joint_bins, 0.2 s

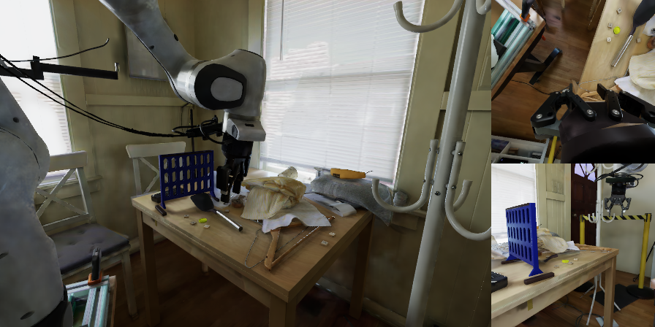R joints 3 -13 18 -147 18 132 59, 387 186 219, -7 16 -98, 76 65 5, 61. Camera 168 -375 443, 41 88 -23, 91 -42 1

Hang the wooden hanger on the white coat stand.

123 149 136 139 110 145 191 153
